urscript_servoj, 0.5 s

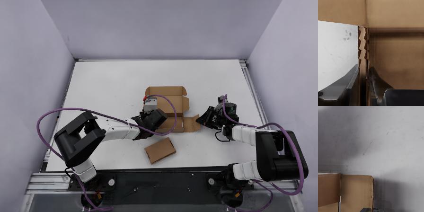R joints 2 82 23 17 -25 28, 298 -201 38, 64 46 -61, 0 -79 -61, 1. L joints -53 101 50 -6 -38 -41, 293 60 38, 75 2 -66, 0 -100 -2, 6. Camera -110 9 862, 51 0 -86, 0 -100 0
servoj([0.0425, 1.4391, 0.3985, 0.2934, -0.4440, 0.4965]) # right
rq_move(252) # right
servoj([-0.9286, 1.7550, 0.8694, -0.0984, -0.6621, -0.7217]) # left
rq_move(238) # left

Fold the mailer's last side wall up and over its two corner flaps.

servoj([0.0436, 1.4392, 0.3992, 0.2758, -0.4558, 0.4957]) # right
rq_move(255) # right
servoj([-0.9286, 1.7550, 0.8694, -0.0990, -0.6630, -0.7219]) # left
rq_move(255) # left
